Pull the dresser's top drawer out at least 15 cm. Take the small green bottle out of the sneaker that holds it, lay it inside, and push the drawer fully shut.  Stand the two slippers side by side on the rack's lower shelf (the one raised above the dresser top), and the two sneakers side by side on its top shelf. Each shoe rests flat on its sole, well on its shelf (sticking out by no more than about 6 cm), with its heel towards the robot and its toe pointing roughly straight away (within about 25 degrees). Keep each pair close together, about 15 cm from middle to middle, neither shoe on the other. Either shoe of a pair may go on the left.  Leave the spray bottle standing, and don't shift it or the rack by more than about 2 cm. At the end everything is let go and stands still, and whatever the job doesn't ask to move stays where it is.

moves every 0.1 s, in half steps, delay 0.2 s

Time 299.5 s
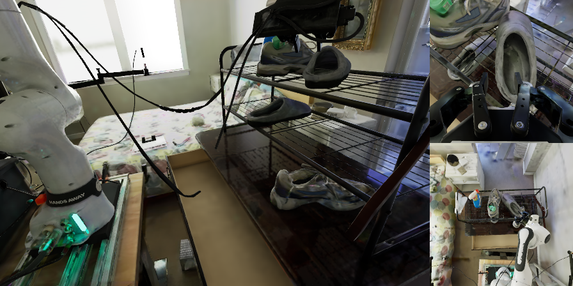C526 R554511391540567562584500446046e410450365

R499508489506492500500
R498504493506494502500
R499500498506494502500
R498496501506496502500
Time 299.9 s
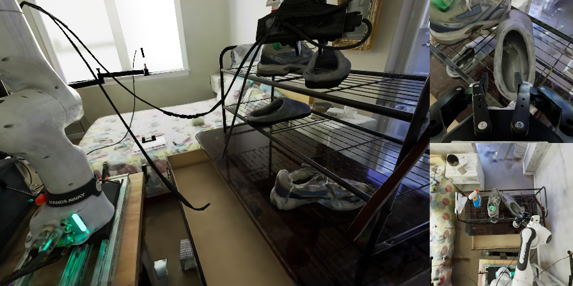C526 R554513389540565564586498448046e411450365

R498496501505496504500
R496496501505496504500
R496496501505496504500
hold
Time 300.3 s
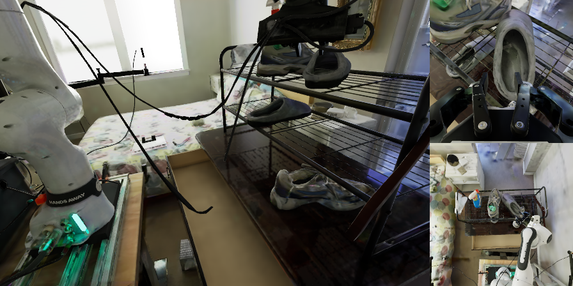C526 R554513389540565565586498449046e411450365

hold
hold
hold
hold
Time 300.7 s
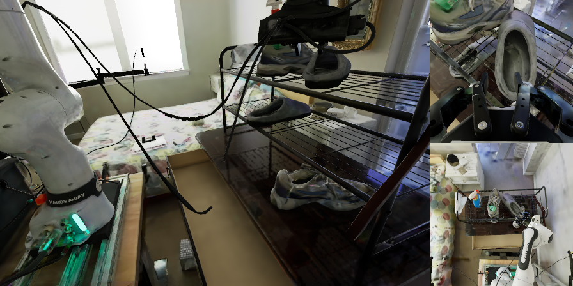C526 R553512389538564567587500450046e412450364

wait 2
R502512513498506499500
R505522525498512499500
R514538538498512499500
R517550547498512499500
R523556549498510501500
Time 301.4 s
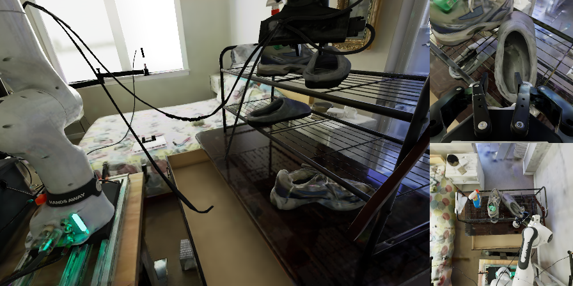C526 R554513391539564567586500449046e413450365

R526558546498508499500
R524552539498508499500
R522544532498506499500
R515530519497506497500
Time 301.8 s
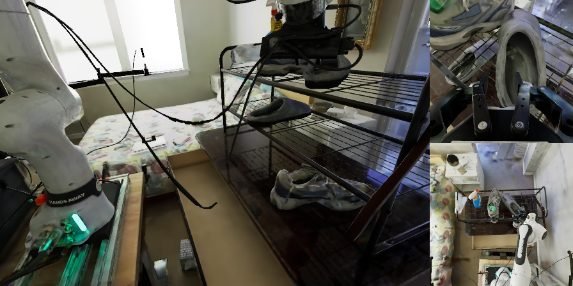C526 R557520398539564566585502448046e416451366

R512514510497506497500
R508504502497506497500
R506500502497506497500
R506500502497506497460
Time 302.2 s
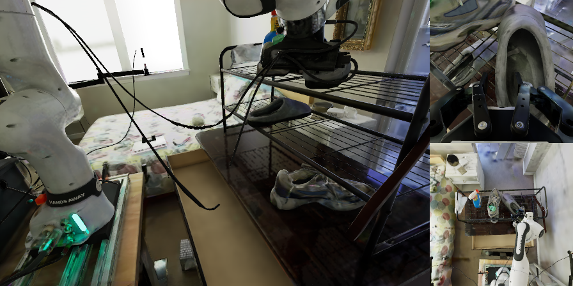C526 R559525401539564566585503448046e419452367

R506500502497506497460
R503500503497504497460
R499502504498502499468
R496502501498502499477
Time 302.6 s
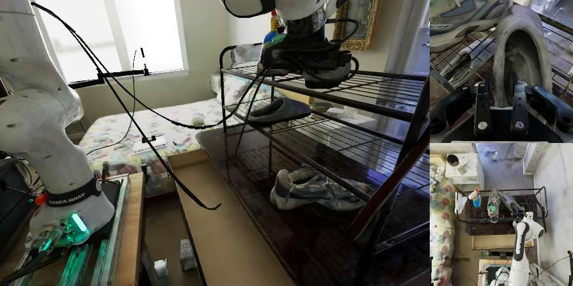C526 R560524401541564565584501446028e419452368

R494504498500502500482
R494504498500502500483
R492502498499500502483
R492502498
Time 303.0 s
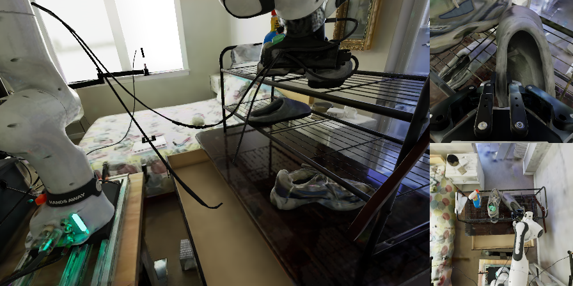C526 R561524401542564564584500446018e419452368

R492502498
R492502498
R492502498
R485482487
R479464475
R471442464
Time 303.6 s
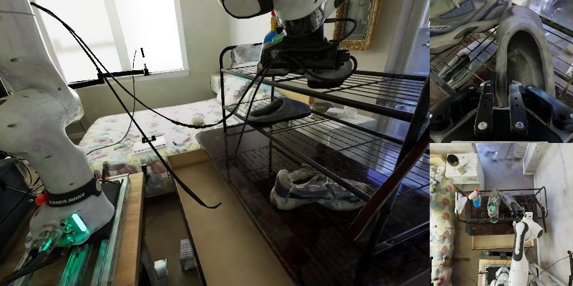C526 R560524401542564564584500445018e418452368

R465422456
R470432468
R477452480
R486476491
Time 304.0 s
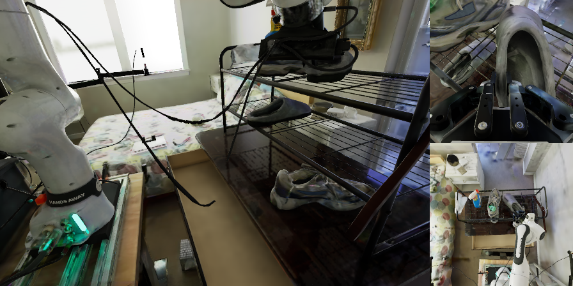C526 R557517396543564563583499444018e414450366

R492490498
R494494498
R499492498
R501490496
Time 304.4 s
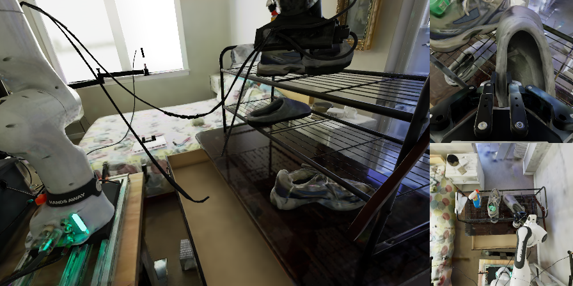C526 R555515395542564564583500445018e411450366

R505488497
R506488500
R506492500
R504496501
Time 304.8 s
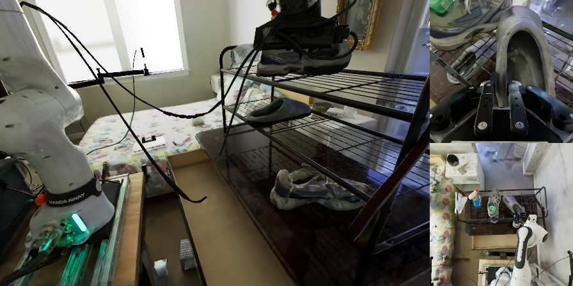C526 R555515395541565564584501446018e411450366

hold
R502504501
R502504501
R502504501
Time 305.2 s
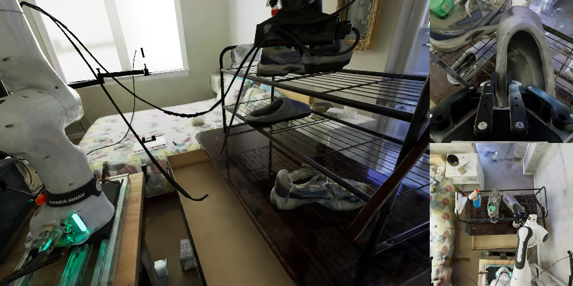C526 R555514395541564564584500446018e411450366

R502504501
R502504501
R502504501
R502504501
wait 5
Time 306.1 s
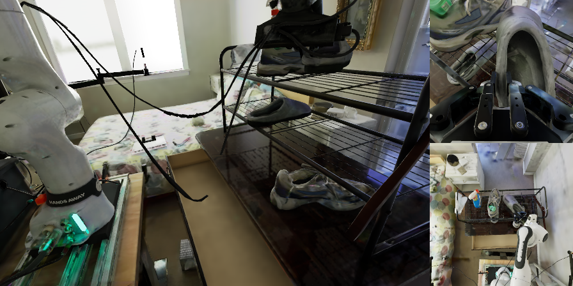C526 R555514395541565564584501446018e411450365

R477500493
R452500487502498499490
R422502480
R396502477503496497490
R380502476504494495490
R369502477504494493490
R367504478502494492490
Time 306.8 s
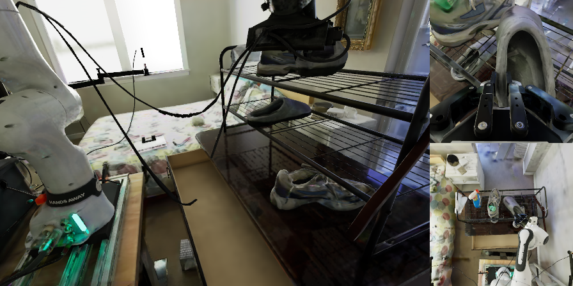C526 R549515392541564565584502446018e406449365

R367504478502494492490
R393504486502494494490
R393506486502494494490
R391508486502494494490
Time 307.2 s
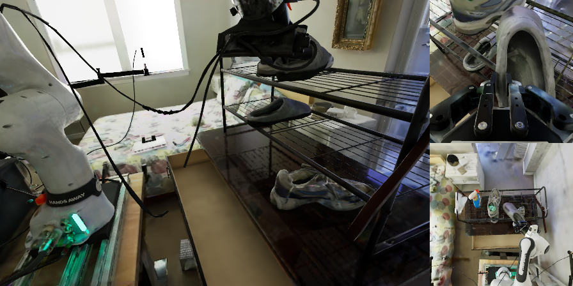C526 R535515388540563567585502447018e393448362

R384510481502492492490
R402508485502494492490
R400506486502494492490
R393506486502494492490
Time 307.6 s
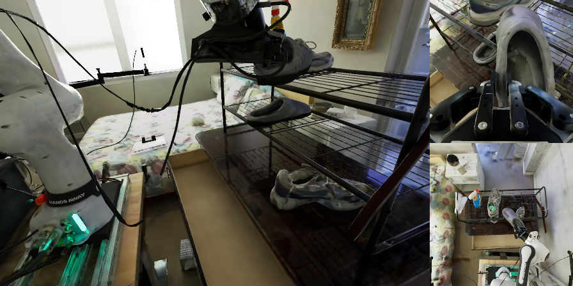C526 R523516386540562568585502448018e382449361

R386508484502492492490
R404506487502494492490
R404512487502494492490
R399520488502494492490
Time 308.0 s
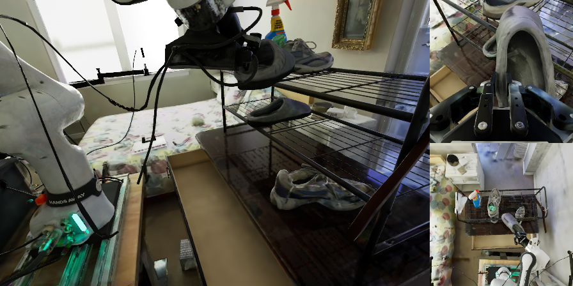C526 R511516383539561569586502450018e371452360

R391530487502492494490
R400550490500492494490
R411568496500492492490
R427576501500492492490
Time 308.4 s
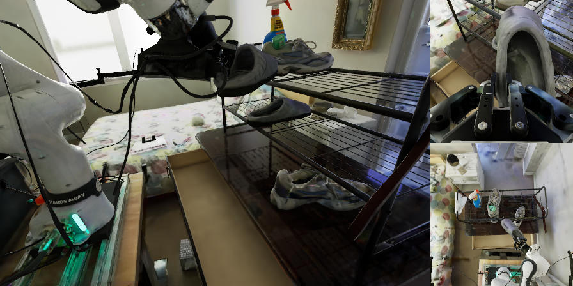C526 R498520379537560571587503452018e360455361

R450588508500494494490
R470596510497494495490
R486602510495496494490
R497580510495498494490
